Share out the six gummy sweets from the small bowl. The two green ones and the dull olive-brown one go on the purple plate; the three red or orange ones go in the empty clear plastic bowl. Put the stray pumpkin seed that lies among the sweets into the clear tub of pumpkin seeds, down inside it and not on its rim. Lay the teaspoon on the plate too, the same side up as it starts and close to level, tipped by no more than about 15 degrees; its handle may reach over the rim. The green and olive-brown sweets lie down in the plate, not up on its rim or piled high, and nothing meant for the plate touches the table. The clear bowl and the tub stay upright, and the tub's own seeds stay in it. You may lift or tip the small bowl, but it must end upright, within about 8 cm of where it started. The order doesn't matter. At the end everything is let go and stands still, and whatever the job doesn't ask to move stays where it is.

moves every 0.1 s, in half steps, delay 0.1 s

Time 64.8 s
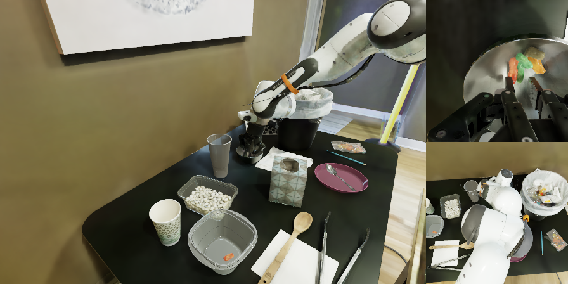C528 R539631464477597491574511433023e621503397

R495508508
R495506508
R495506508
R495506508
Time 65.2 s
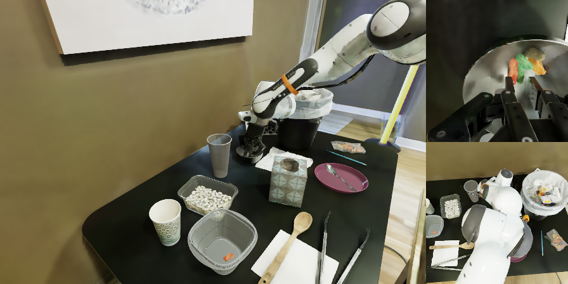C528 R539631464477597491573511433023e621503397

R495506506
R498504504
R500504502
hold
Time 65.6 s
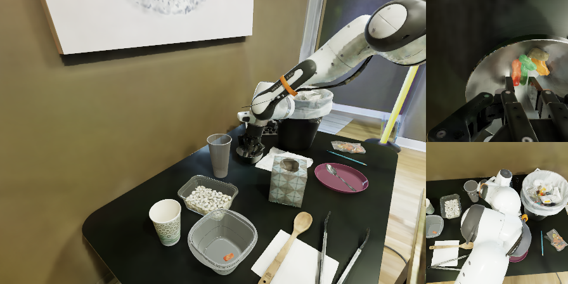C528 R538632465477597492572511432023e620504396

hold
hold
hold
hold
hold
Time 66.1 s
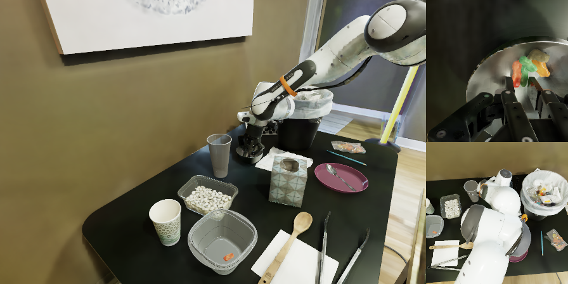C528 R539632465477597492572511432023e620504396

hold
R500502500
R500504500
R500508498
R502508500
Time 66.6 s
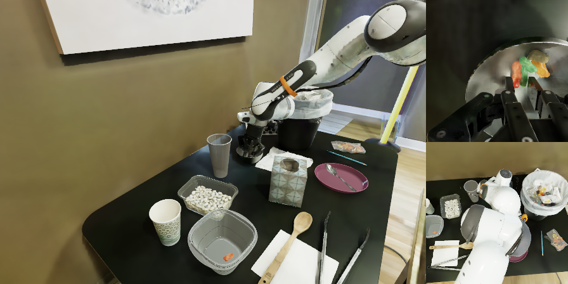C528 R539632465478597492572511432023e620504397

R502510500
R502508502
R502508502
R500506502
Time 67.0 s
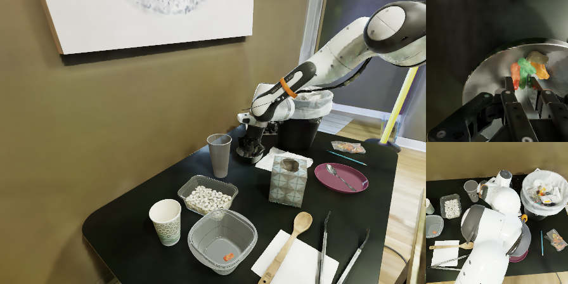C528 R539633465478597492572511432023e620505397

R500504502
hold
hold
hold
R500502502500500500477
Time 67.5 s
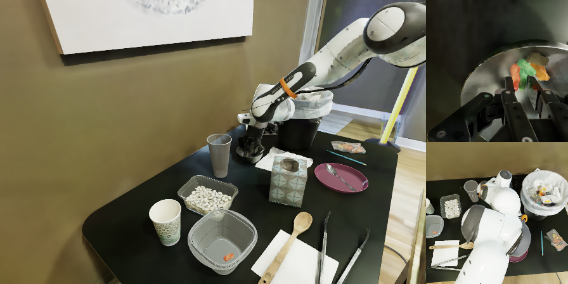C528 R539634465478597492572511432023e620505397

R500502502500500500477
R500502502500500500479
R500500500500500500484
R500500500500500500484
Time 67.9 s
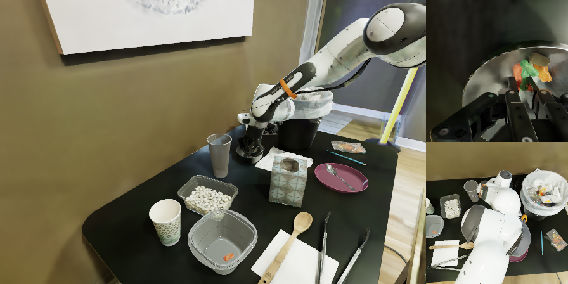C528 R539634465477597492572511432016e620505397

R500500498500500500484
R500500498
R500500498
R500500498
R500500498
R500500498
R500500498
R500500498
R500500498
R504490500
R506482501
R514450503
R522418504
R528394505
R533380495
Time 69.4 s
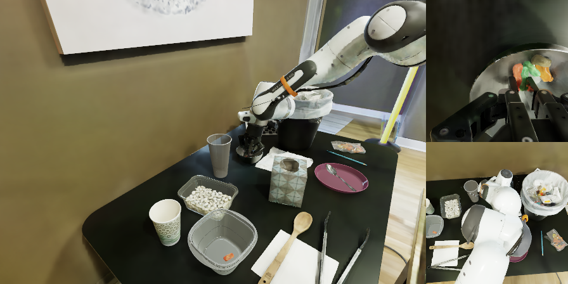C528 R539630468477597494572513431016e621503397

R532398483494498497490
R529420475492496497490
R523448468492498497490
R517470468492498497490
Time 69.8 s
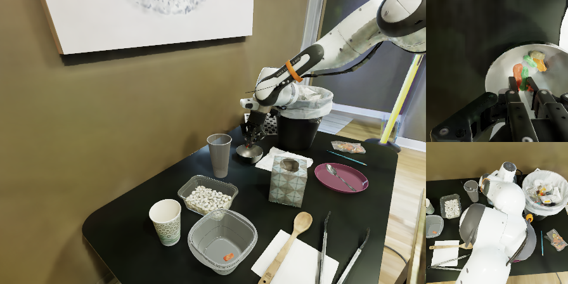C528 R542618471477597495571514431016e624496395

R515480469492498499490
R513482471492498499490
R511482475492498499490
R511480475492498499490
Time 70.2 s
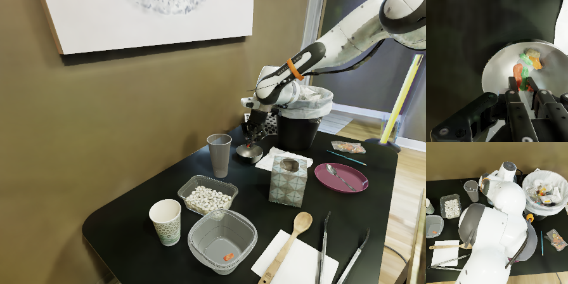C528 R542617469477597495572513432016e624494394

R508480479494498499490
R508482485
R505490490
R503498494
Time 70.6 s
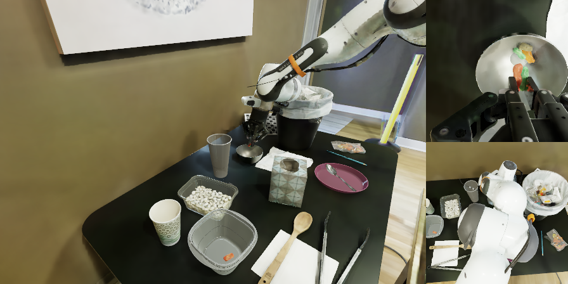C528 R543614467478597492572511431016e625492394

hold
R498506502
R498504504
R497502506
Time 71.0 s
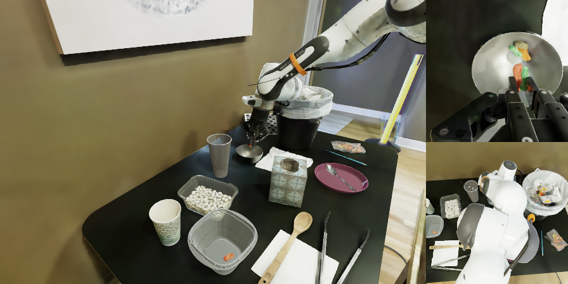C528 R544614466478597491573510432016e626491393

R497502506
R495502506
R495502506
R495502506
R495502506
R497488506502502496490
R499476506505502490490
R521442492508504477490
R544414479510508463490
R594406450511516457490
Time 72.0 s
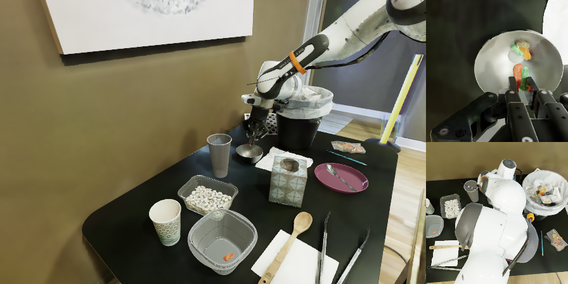C528 R544611466481598492573509432016e625488392

R635408424512524459490
R673436402509528469490
R699460388506532477490
R707478383506532485490
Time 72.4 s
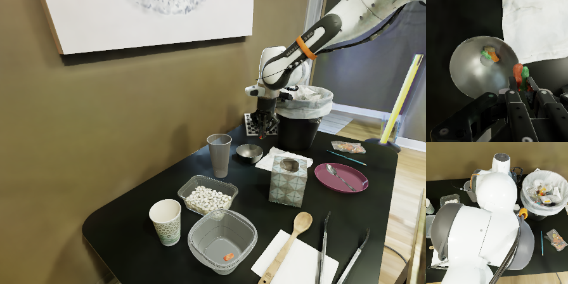C528 R557600458496600496567500426016e626474382

R706486379505534490490
R698490376504534496490
R690488373506534499490
R680506376506534499490
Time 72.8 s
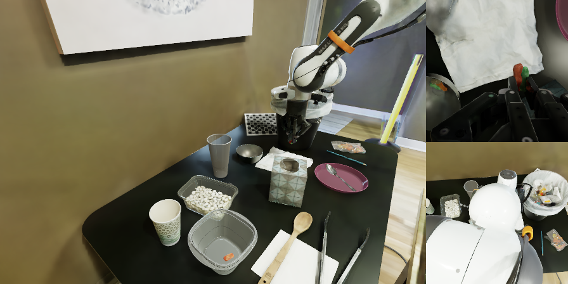C528 R585600444499600496555497417016e635461370

R674524379506532497490
R648562397506526499490
R622596414506520499490
R579610440506514501490
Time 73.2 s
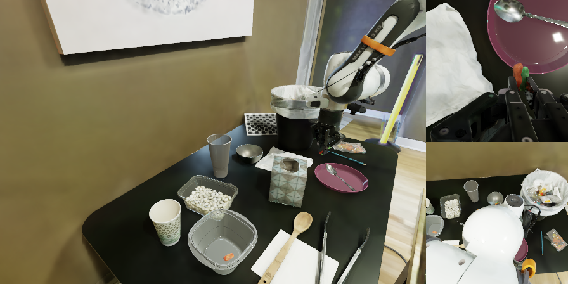C528 R609606429500600497542497409016e641455362

R546618463504510498490
R516604484504506500490
R498592496
R492570503
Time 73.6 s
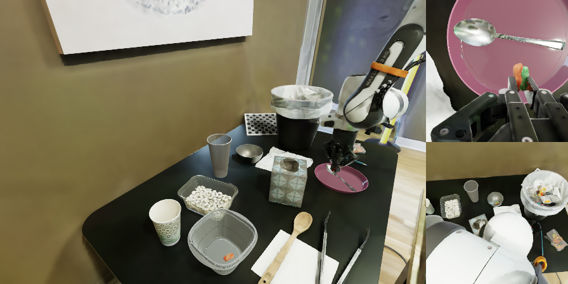C528 R618621422500600498538498407016e641459369

R491554509
R493538513
R495528514
R495522512
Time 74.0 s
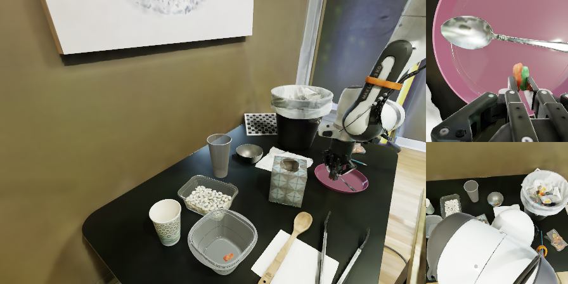C528 R618629421500600497538498407016e639465376

R495518512
R495514510
R495512510
R495508508
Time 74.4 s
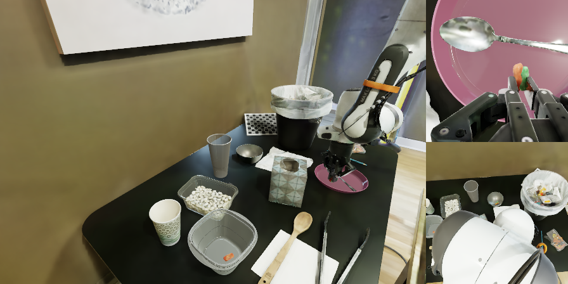C528 R618631422500600497538498407016e638466378

R495506508
R495506508
R495504508
R497504506
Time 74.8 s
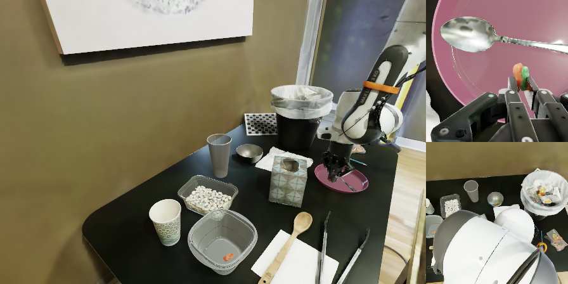C528 R618631422500600498537498407016e638467378

R498504504
hold
hold
hold
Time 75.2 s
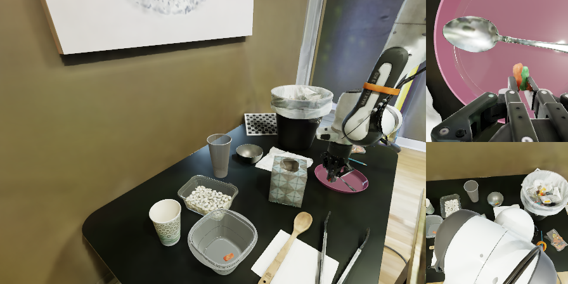C528 R617632423500600499537499407016e637467379

hold
hold
R500498500500500500514
R500498500500500500510
R500498500500500500510
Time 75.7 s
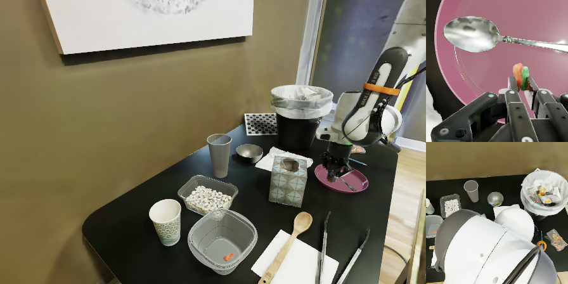C528 R617632423500600499537499407020e637467379

hold
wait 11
R500488498
R500478498
R500468500498508500500
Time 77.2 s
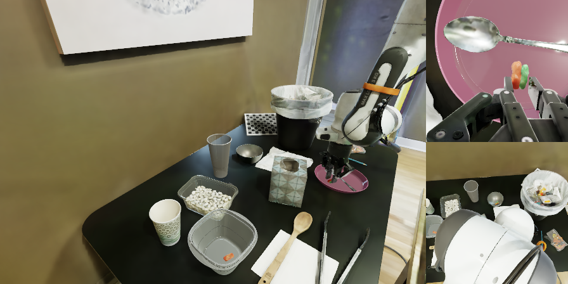C528 R617632423500600499537500407026e637467378

R502458498498516500500
R503460494496542500520
R505464492496564500520
R503472490496588500517
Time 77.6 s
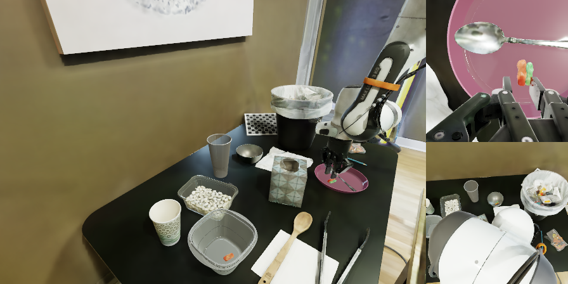C528 R617628426499600501526501404033e638465376

R501476488496602500508
R501478488494610499500
R503480490494614499500
R505480492494614499500
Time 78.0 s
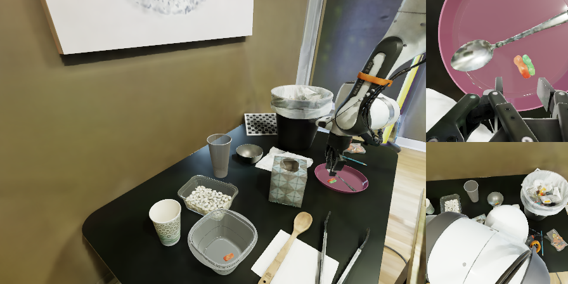C528 R617625427499600501477501403046e636463373

R505480494494612499500
R505482494494600499500
R502482496496590500500
R502486496496572500500
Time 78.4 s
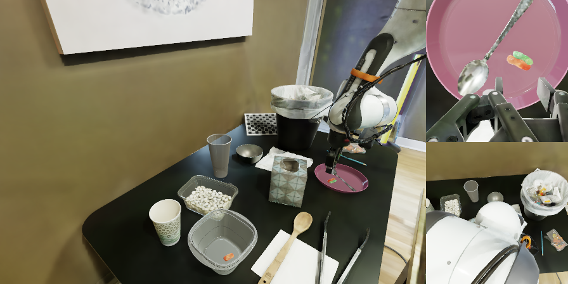C528 R617623428499600501426500433046e632462371

R500488496496558500500
R501490494494544499500
R501492492494534501500
R501494492494526501500
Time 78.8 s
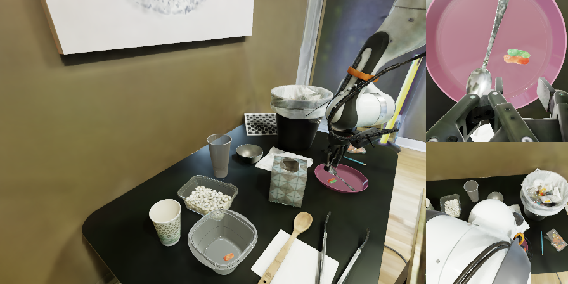C528 R617622428500600502413501451046e630461369

R503494492494520501500
R503494492494516501500
R501494492494512501500
R501496492494510501500
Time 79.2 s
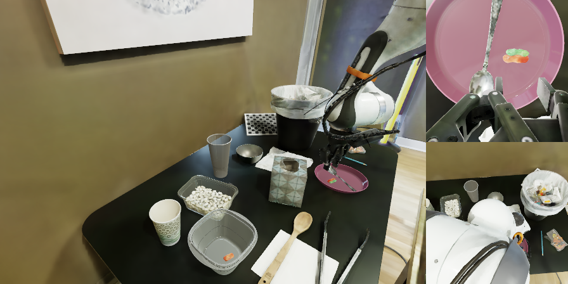C528 R617622428499600502409500459046e630461369

R499496490494508499500
R499496490494506499500
R499496490496504500500
R499496494
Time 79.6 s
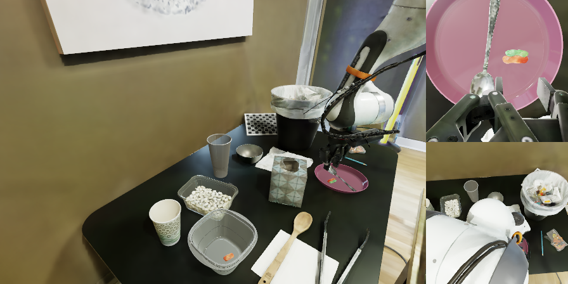C528 R617622428500600501408500462046e629461369

R500496496
R502498496
hold
hold
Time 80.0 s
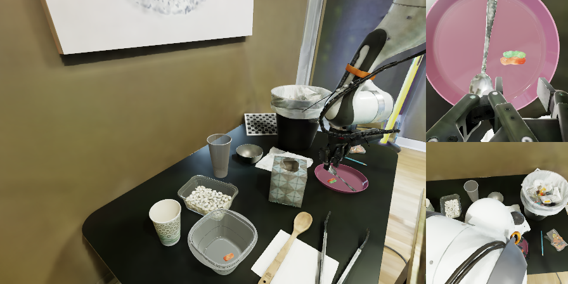C528 R617621428500600500407499463046e629461368

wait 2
R503514494
R505526492
R507544489
R507558487
R505562492
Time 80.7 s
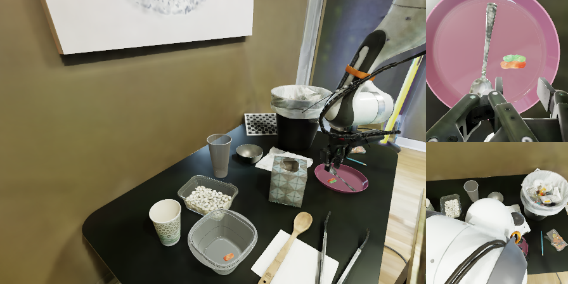C528 R617623426500600499407499464046e629461369

R504562498
R504554504
R501546508
R497538514
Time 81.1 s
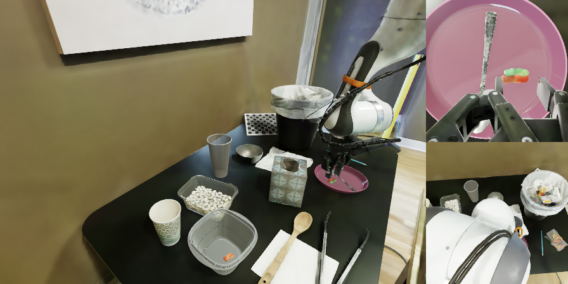C528 R619629424500600498407500464046e628465373

R496532516
R494528515
R494526515
R497524514
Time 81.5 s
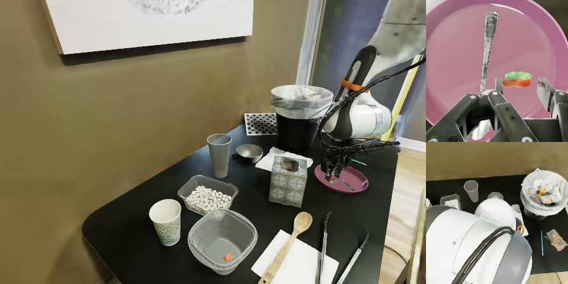C528 R619631424500600498407500464046e627467375

R497524514
R497522514
R497520514
R497518514
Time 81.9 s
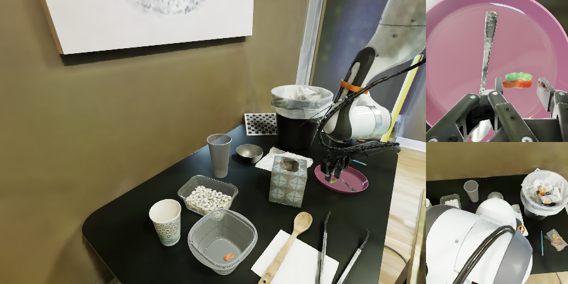C528 R619632424501600498407500464046e627467376

R497518514
R497516510
R499512508
R498508504
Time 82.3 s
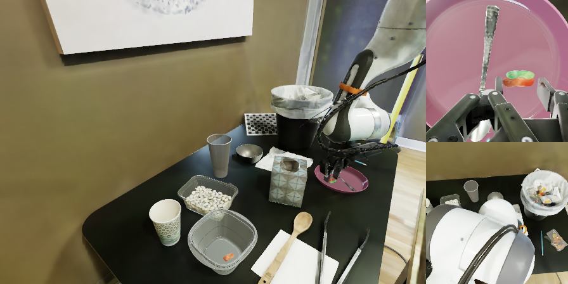C528 R618634425500600500407500463046e627469377

hold
hold
hold
R500500498498498500460
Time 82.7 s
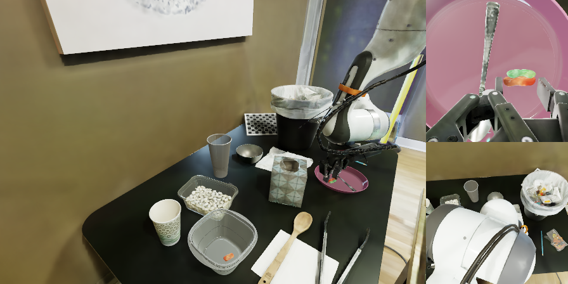C528 R618634426499600500407500463046e628469378

R500500498498498500460
R500500498498498500460
R497502492498500500467
R497504490498500500471
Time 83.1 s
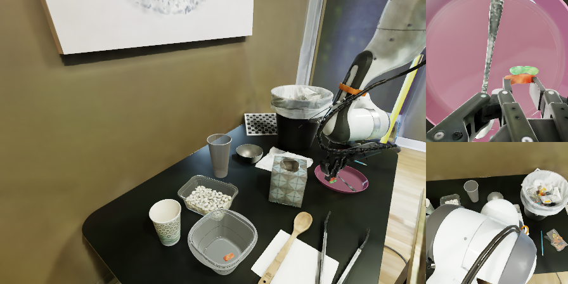C528 R619634427499600501407500462029e628469378

R497504490498500500471
R497504490498500500471
R497504490
R497504490
R497504492
R497504492
R497494492
R497486492
R497460492
R499434492
R499412492
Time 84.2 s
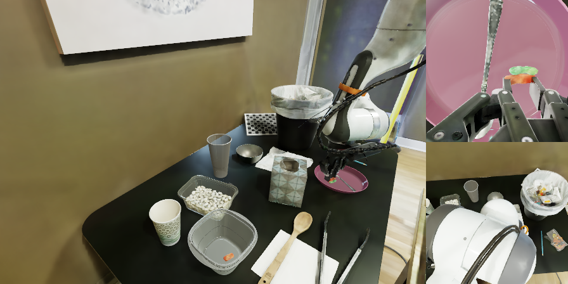C528 R618633426499600500408499462029e628469377

R505394494
R511400493
R513414487
R514438485
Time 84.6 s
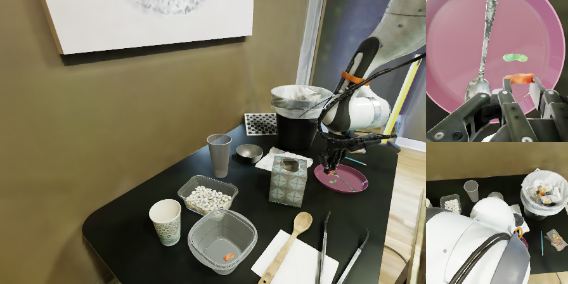C528 R616625427499600500408499461029e628463371

R516458484
R514468485
R513474487
R513474491
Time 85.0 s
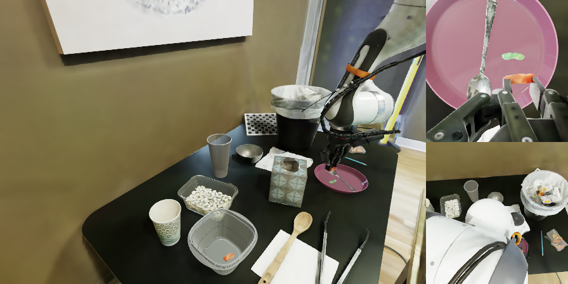C528 R617621427499600500408499461029e630460368

R513474493
R511474493
R507480495
R503486494
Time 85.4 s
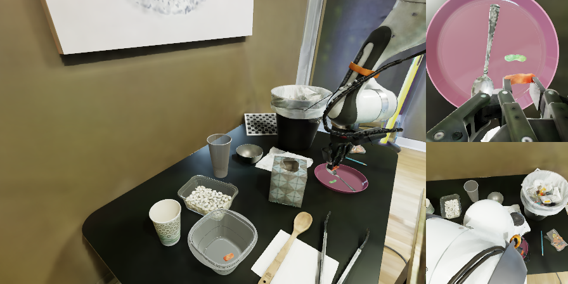C528 R618619426499600500407499462029e630459366

R500496498
hold
R500506502
R500506504
